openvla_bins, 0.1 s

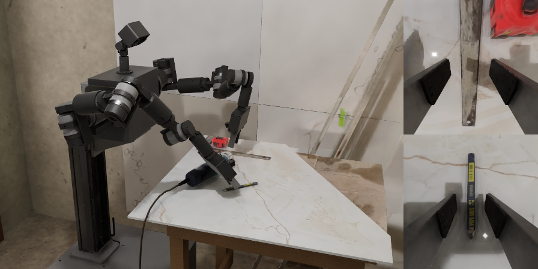R 118 181 1749, 54 67 51, 42 31 -85, 38. L 140 35 2072, -19 90 40, 34 -32 88, 53. Camera 806, 0 -94 -34

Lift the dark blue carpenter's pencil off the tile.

128 129 128 128 128 128 0 128 128 128 128 128 128 152
